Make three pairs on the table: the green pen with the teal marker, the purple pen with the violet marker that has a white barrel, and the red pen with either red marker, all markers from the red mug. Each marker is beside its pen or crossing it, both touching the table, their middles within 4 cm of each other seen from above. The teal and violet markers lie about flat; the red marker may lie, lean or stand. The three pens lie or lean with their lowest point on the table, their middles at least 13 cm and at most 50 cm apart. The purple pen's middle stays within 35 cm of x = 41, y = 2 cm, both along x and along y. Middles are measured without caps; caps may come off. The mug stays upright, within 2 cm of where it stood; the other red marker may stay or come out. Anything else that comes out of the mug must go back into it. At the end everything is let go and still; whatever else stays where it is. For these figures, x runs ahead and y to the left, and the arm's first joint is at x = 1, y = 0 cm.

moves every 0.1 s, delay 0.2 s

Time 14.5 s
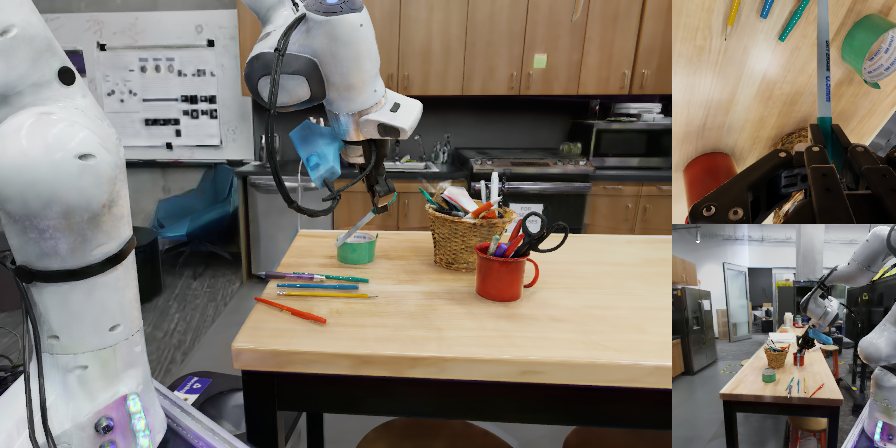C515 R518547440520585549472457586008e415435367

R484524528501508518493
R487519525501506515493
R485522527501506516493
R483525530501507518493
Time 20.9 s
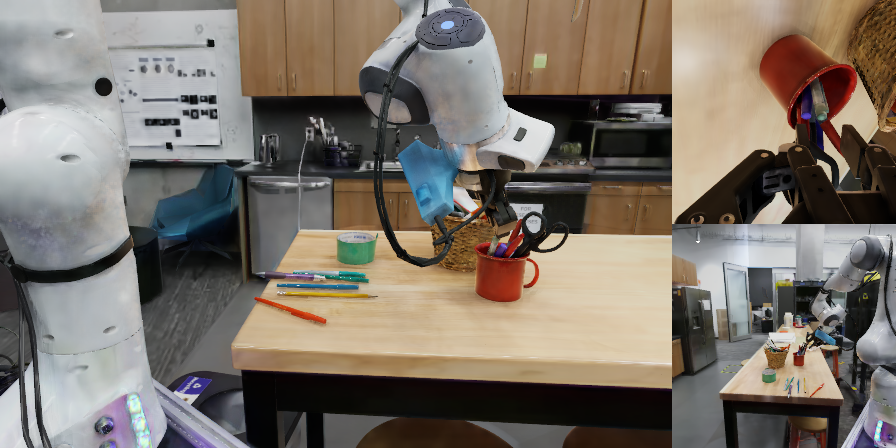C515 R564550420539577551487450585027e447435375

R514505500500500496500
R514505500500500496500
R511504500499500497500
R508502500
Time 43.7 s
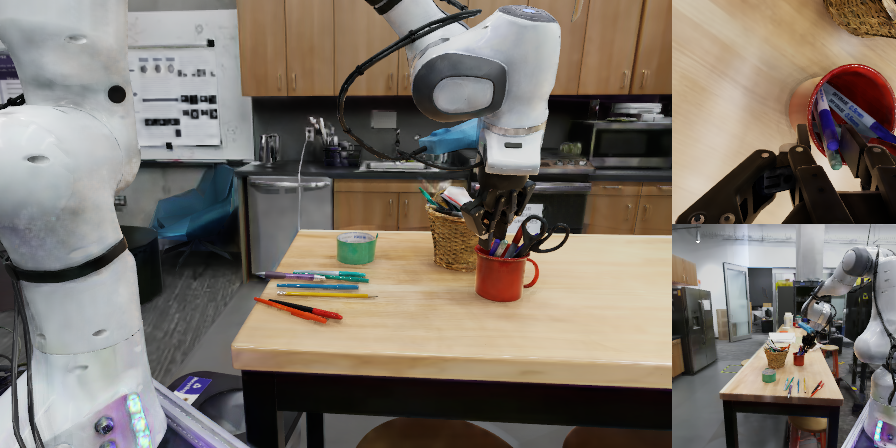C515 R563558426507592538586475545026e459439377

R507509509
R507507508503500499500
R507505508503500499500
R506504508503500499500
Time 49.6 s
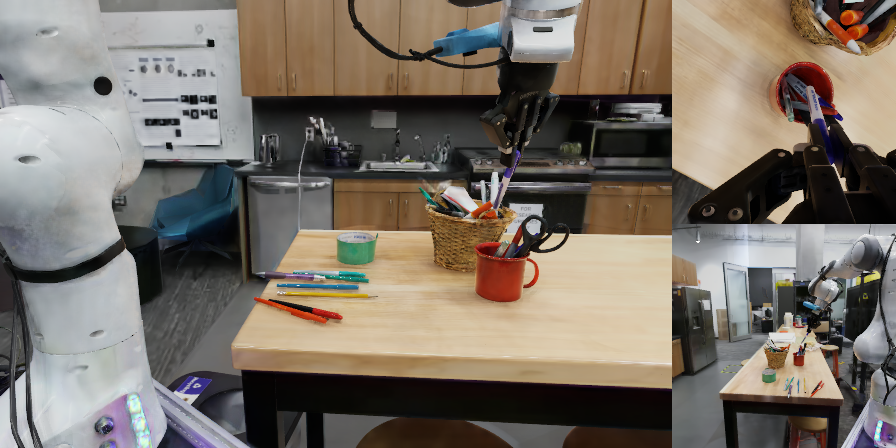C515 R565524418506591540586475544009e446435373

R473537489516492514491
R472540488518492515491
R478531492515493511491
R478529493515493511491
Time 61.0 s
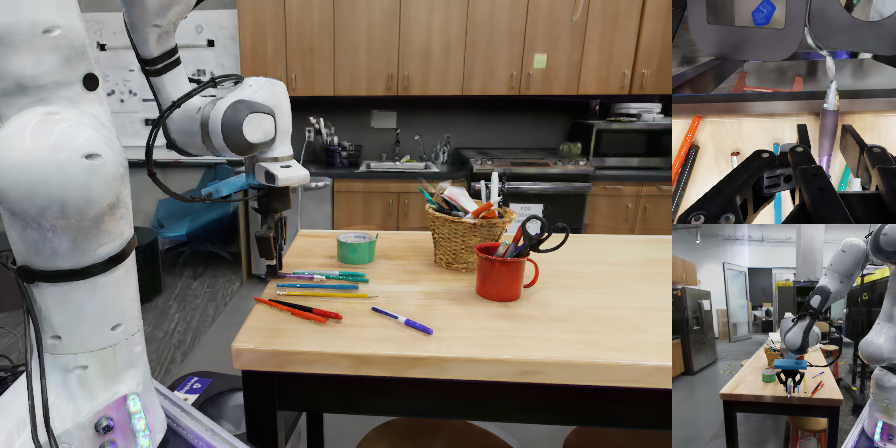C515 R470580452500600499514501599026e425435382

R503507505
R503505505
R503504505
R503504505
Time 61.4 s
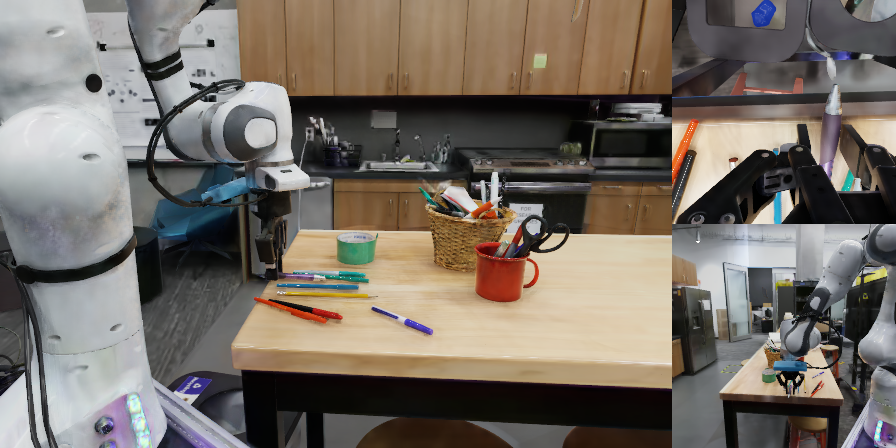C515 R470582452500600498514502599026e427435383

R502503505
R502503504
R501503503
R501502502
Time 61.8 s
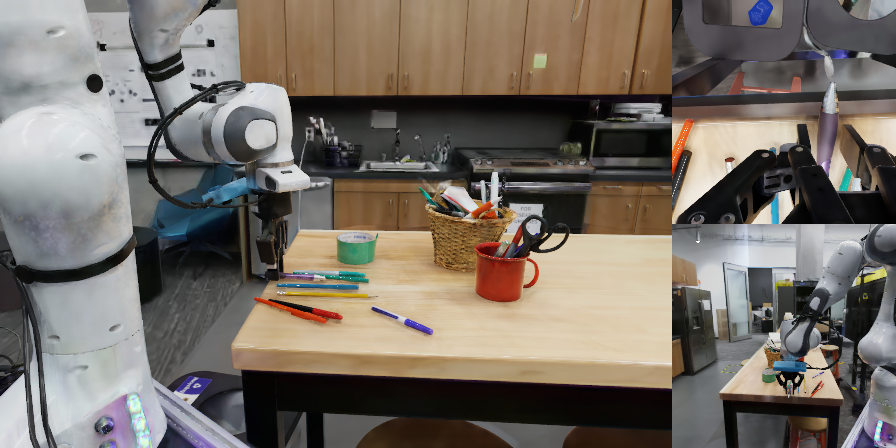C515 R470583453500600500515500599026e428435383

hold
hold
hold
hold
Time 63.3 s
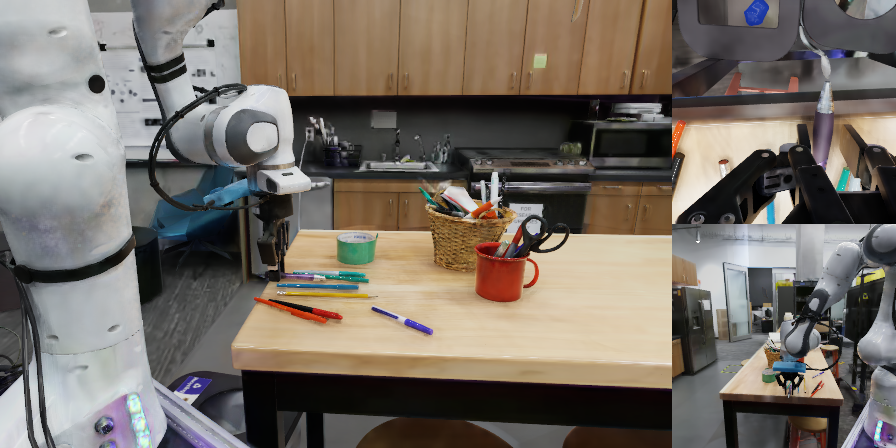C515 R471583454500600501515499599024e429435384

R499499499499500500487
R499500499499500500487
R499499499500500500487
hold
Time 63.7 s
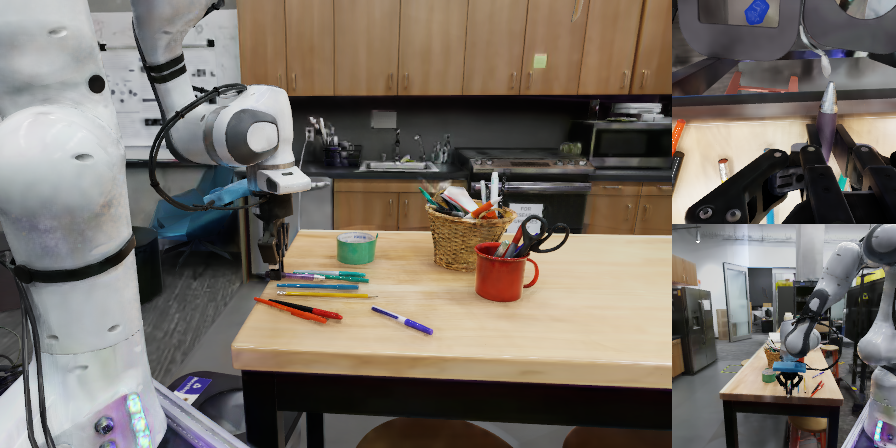C515 R471583454500600500515500599013e429435384

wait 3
R500484499
R500469498
R510463490500504500490
R520462482501507499490
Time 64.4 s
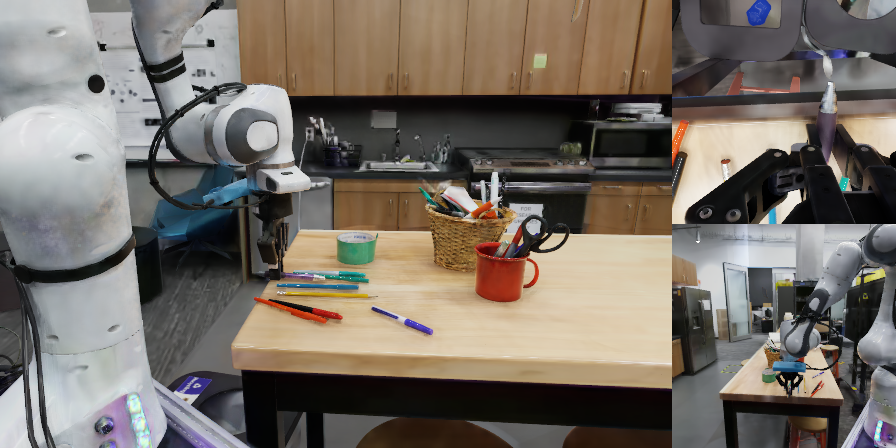C515 R470582453500600499516501599013e428435383

R526467475501510499490
R530479469502512500490
R532490464502513500490
R534498461502514500490
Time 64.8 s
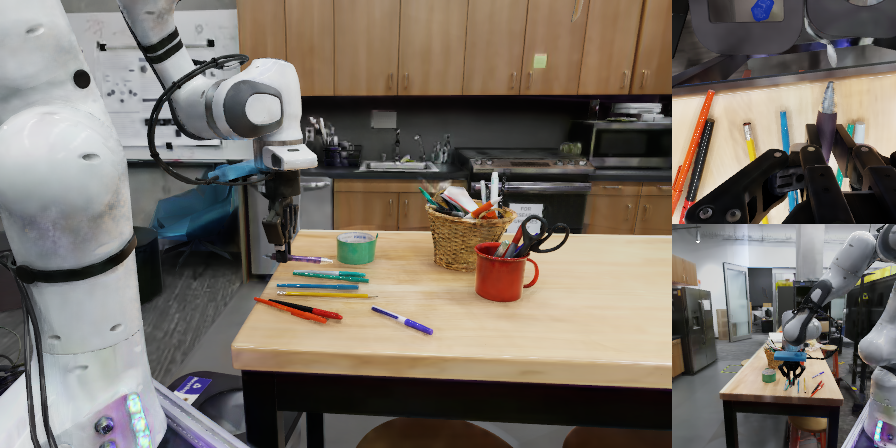C515 R476572449500600499524501597013e418435377

R526502467501511500490
R527502468501511501490
R529502467501512501490
R533501463501514500490
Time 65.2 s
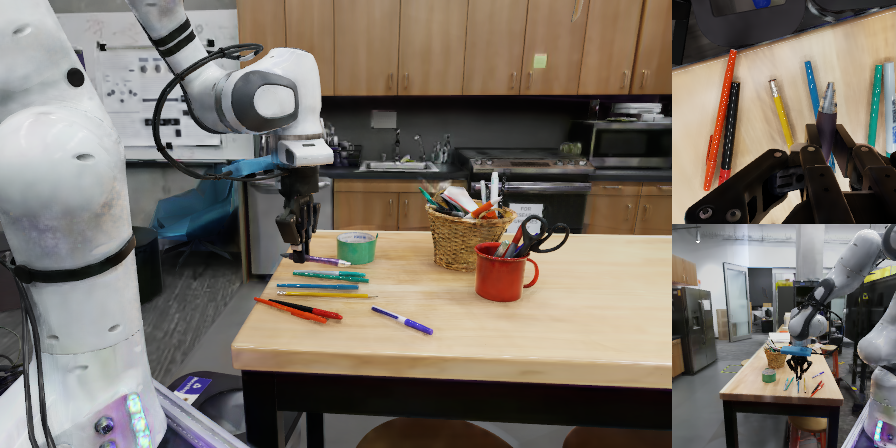C515 R485570440500600499538501593013e416435375

R527501469501511500490
R528501468501512500490
R529501467500512500490
R534502462500514499490
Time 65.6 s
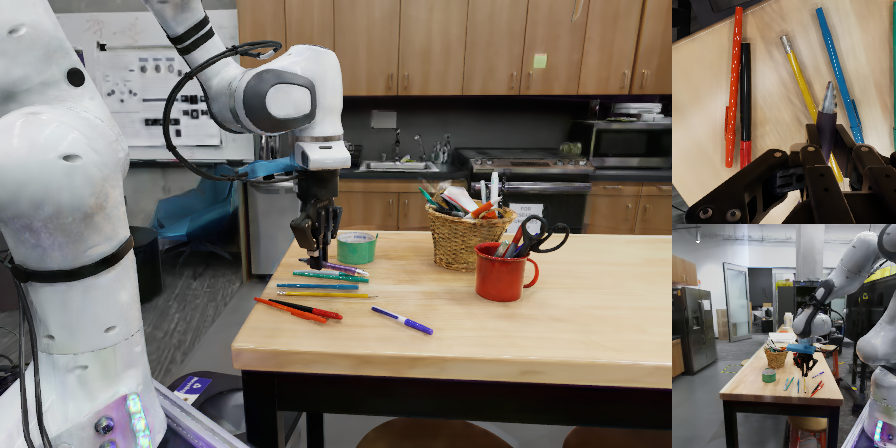C515 R493570431500600500551500586013e417435375

R528502467499511499490
R527503467499512499490
R525504470499511500490
R525505471499511500490
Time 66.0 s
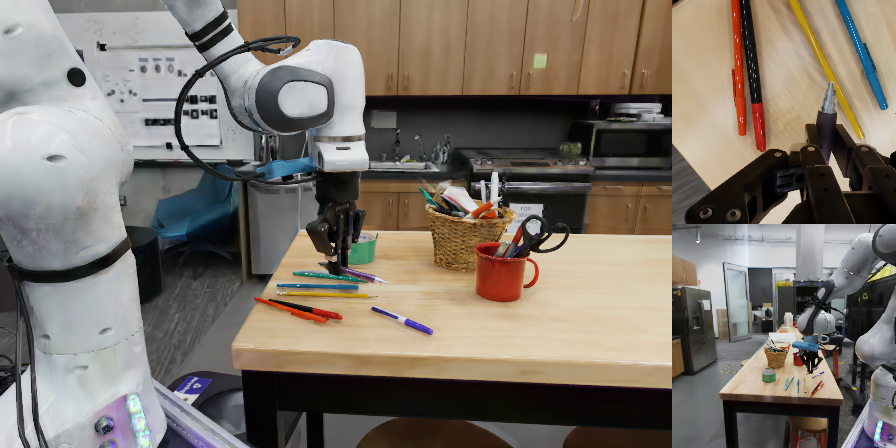C515 R501569423500600501560500580013e418435376

R524505474499510500490
R521506479499509500490
R519506484499507500490
R517506487500506500490
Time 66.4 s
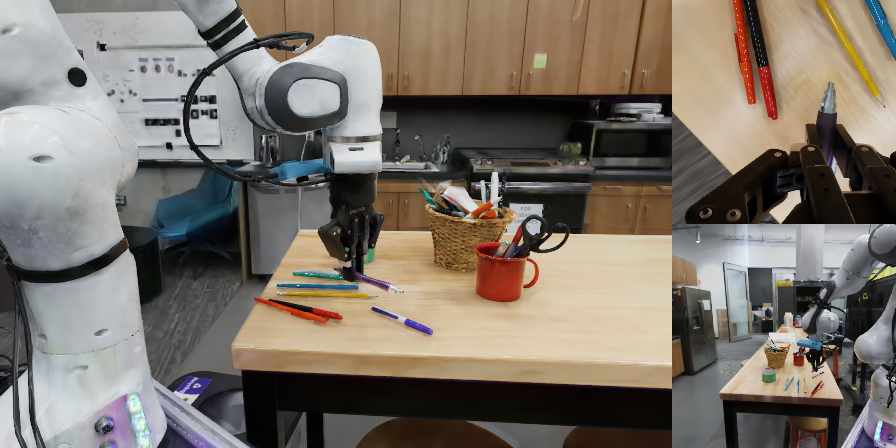C515 R507569416500600500568500573013e419434376

R516506489500505500490
R515506490500505500490
R515506490500504500490
R515506491500504500490
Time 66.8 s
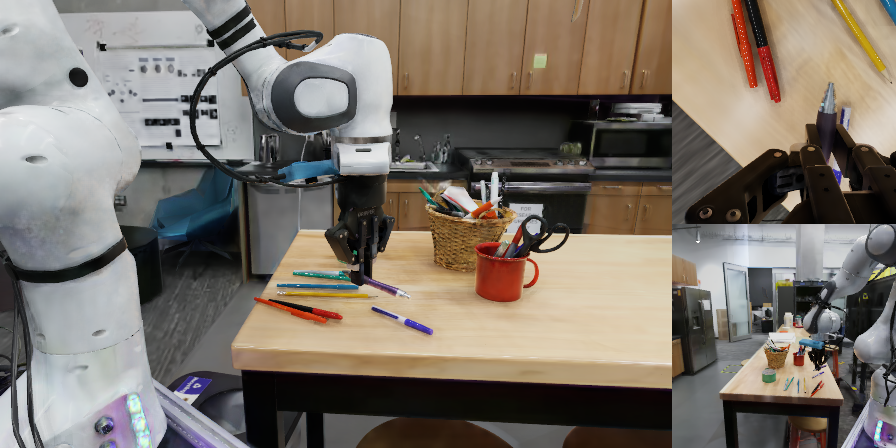C515 R509569412500600500572500569013e421434376

R515506491500504500490
R513506493
R510506495
R509506496
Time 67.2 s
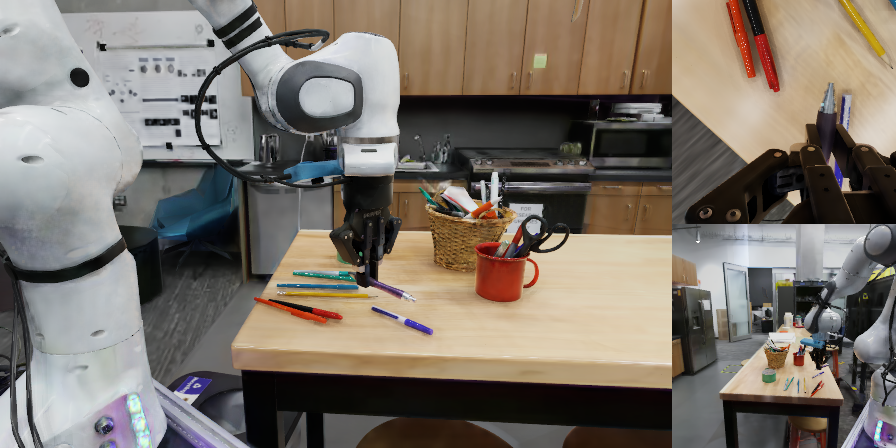C515 R512568410500600501575500566013e422434376

R508506497
R508506497
R508506496
R507506497
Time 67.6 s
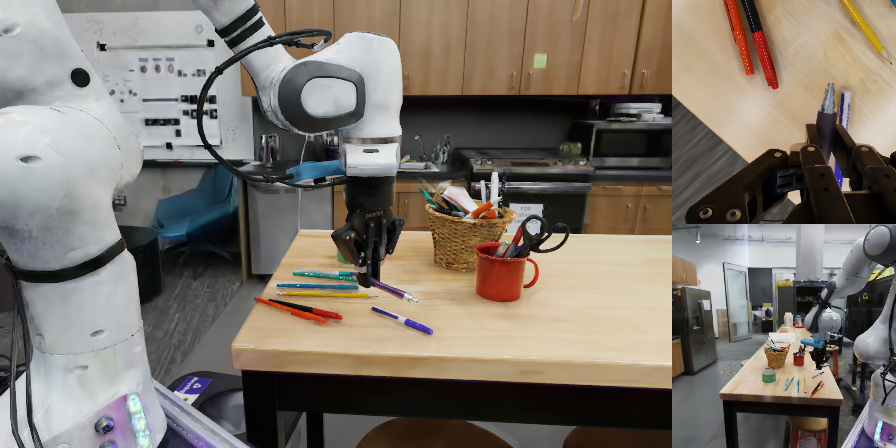C515 R512569410500600500575500566013e423434376

R505505498
R503503500
hold
hold
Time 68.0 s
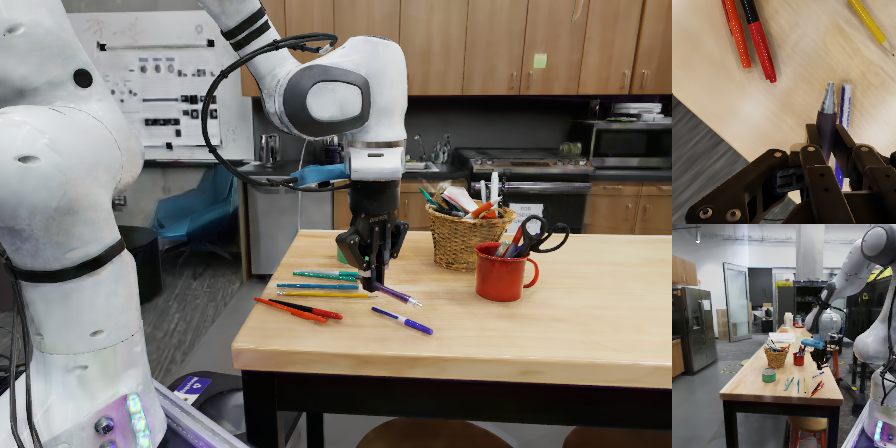C515 R514570409500600500576500566013e425434377

hold
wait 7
R499508501499499500490
R499517502499498500490
R499523503
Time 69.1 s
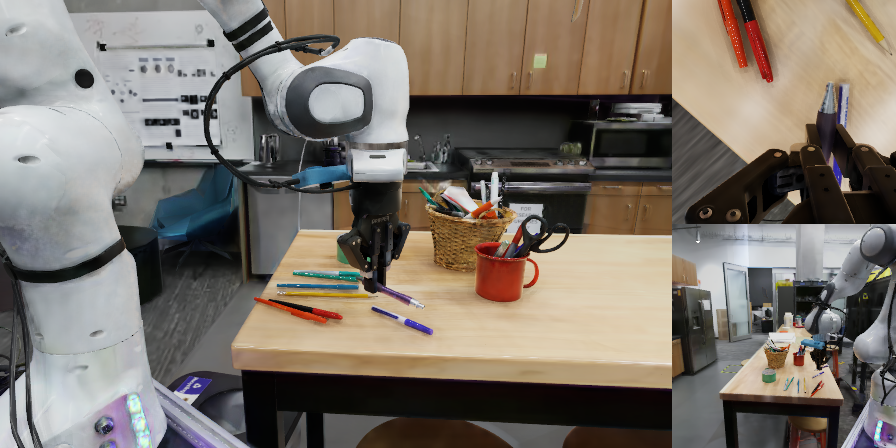C515 R514570409500600500575500566013e427434377

R498527502500498501490
R498527502
R499524501
R499521501
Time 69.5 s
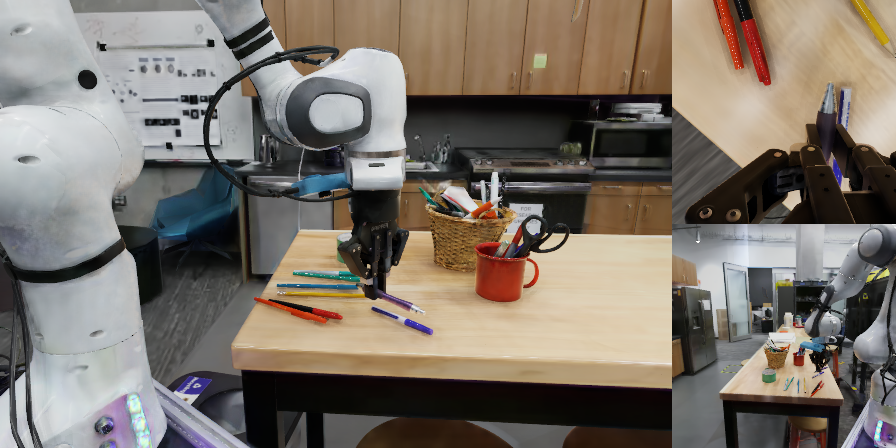C515 R514574410501600500574500567013e430434377

R499518500
R499517500
R499515500
R499514499
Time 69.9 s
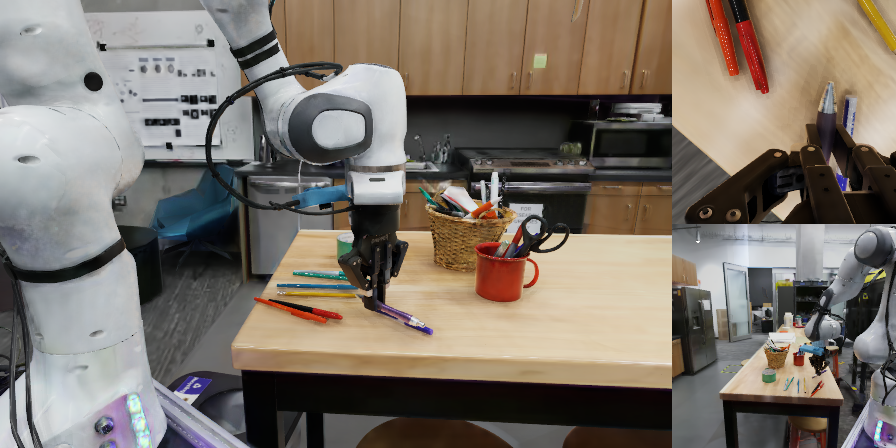C515 R514579410500600500574500568013e435434378

R499512499
R499510499
R499508499
R499507499
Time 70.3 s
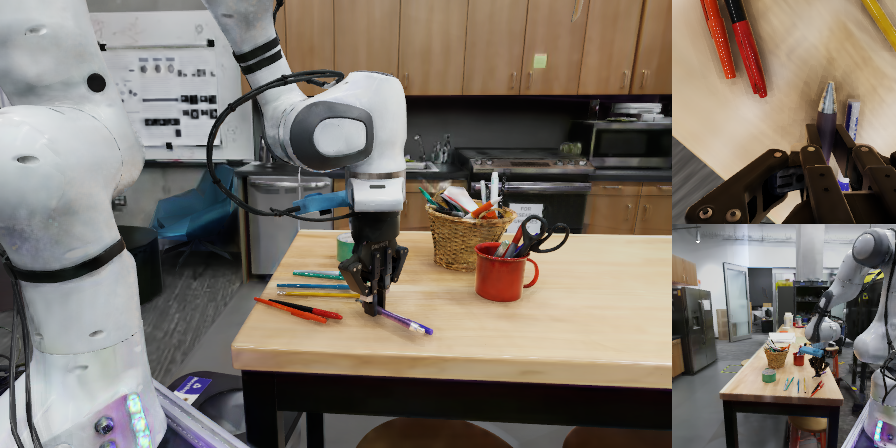C515 R514581410500600500574500568013e437434378

R499506499
R499506499
R499506499
R499504499
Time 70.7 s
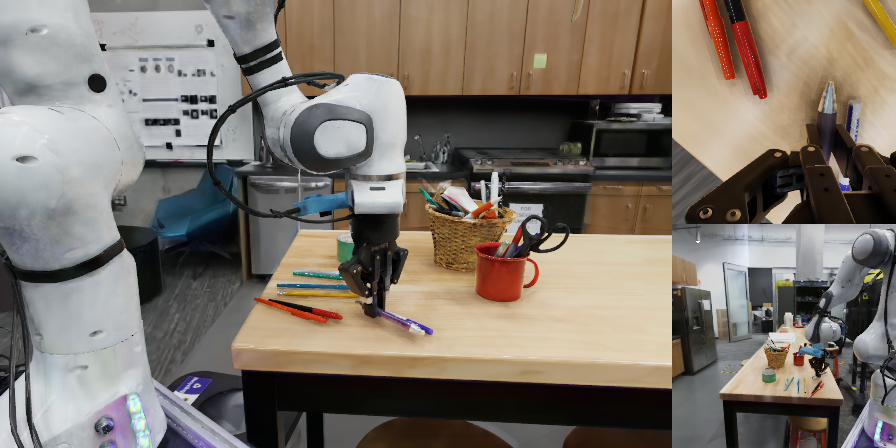C515 R514581410500600500574500568013e438434378

R500502499
R500501500
hold
hold
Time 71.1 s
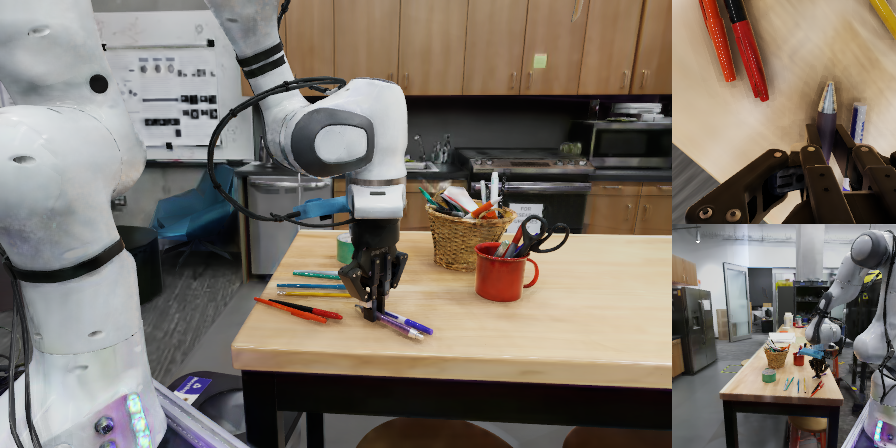C515 R514583410500600500574500567013e440435378

hold
R500499500500499500514
R500499500500499500509
R500499500500499500509
hold
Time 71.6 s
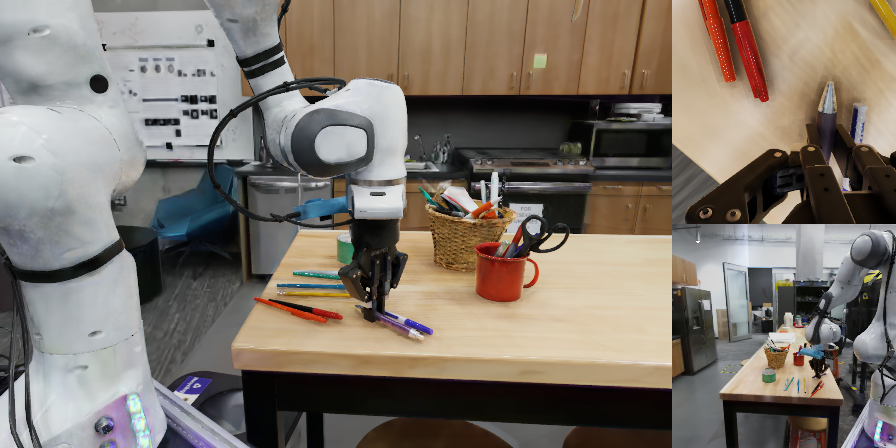C515 R514583410500600500574500567021e440435378

hold
hold
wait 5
R500483500
R500468500
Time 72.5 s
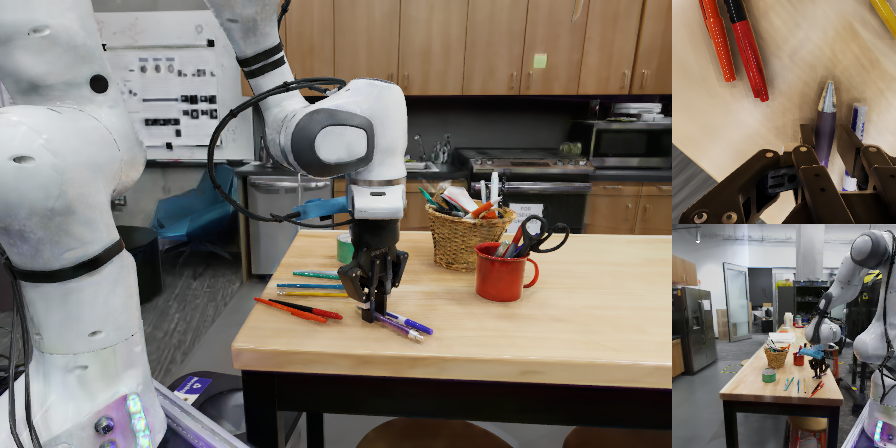C515 R514583410500600500574500568022e439435378

R500445500500500500520
R498427500501501500520
R496424502501501500518
R493428503502501500509
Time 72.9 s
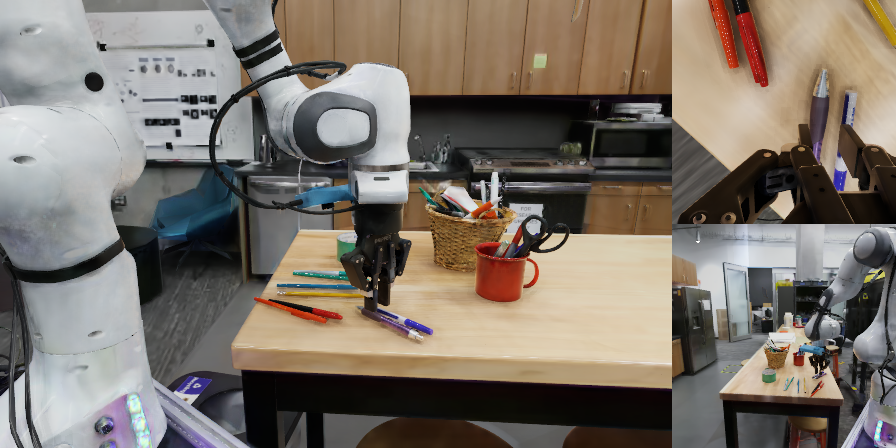C515 R515576409500600498573501569029e433434378

R491451504
R490473504503501501500
R491490504503501502500
R492499504503501503500
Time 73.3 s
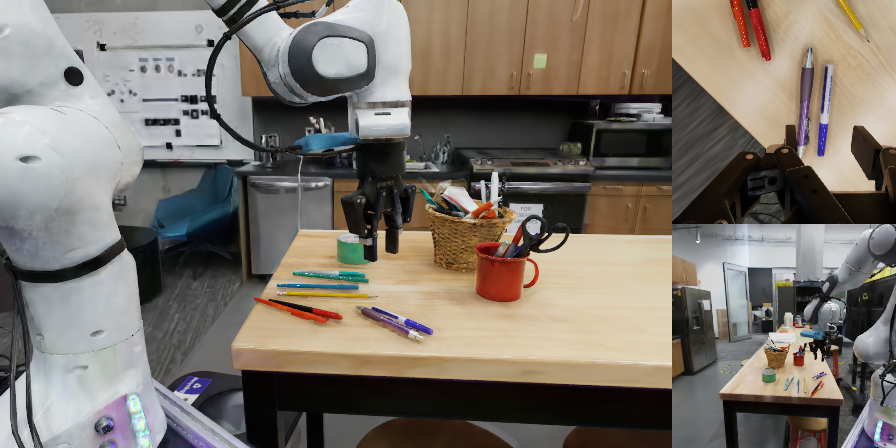C515 R516555409503600497573500568042e416435375

R492502504503501504500
R492502504503501504500
R494502504503500503500
R496501503
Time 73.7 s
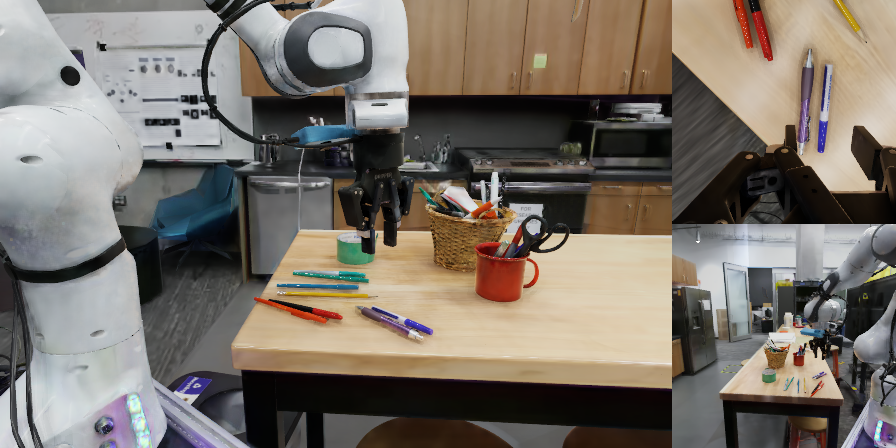C515 R515555409502600498573500568042e414435375

R498501502
hold
hold
hold
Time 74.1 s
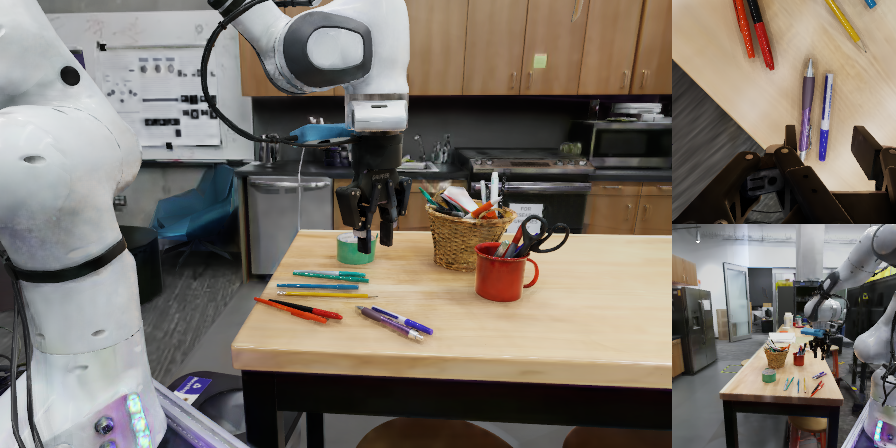C515 R514555410500600500573500568042e414435374

hold
hold
hold
hold
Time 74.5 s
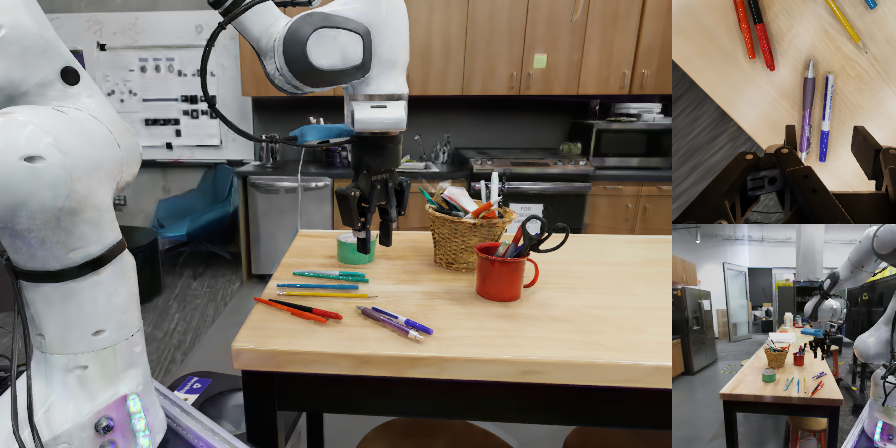C515 R514555410500600500573500568042e414435374

hold
hold
hold
hold
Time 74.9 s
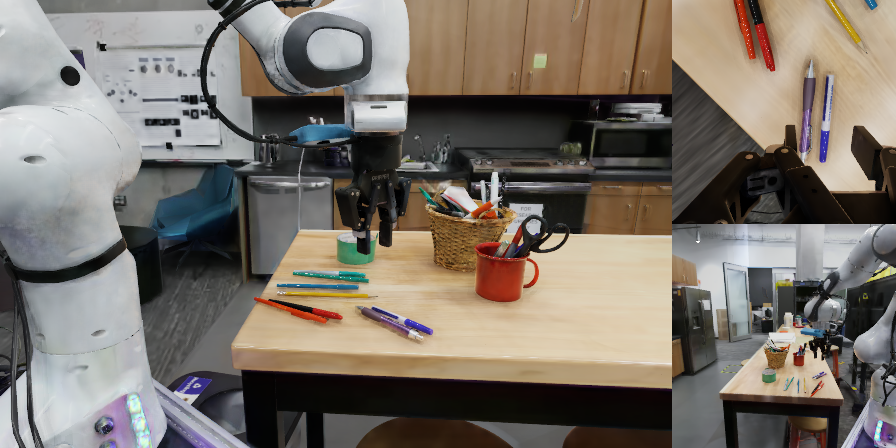C515 R514555410500600500573500568042e414435374

hold
hold
hold
hold
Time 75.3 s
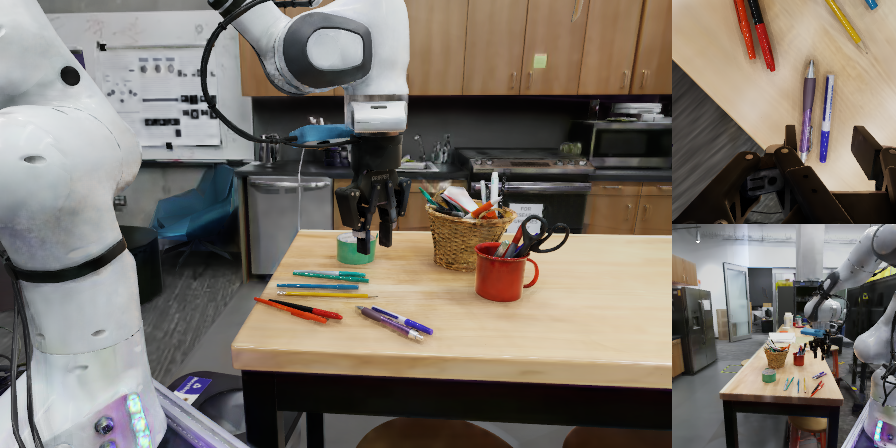C515 R514555410500600500573500568042e414435374

done
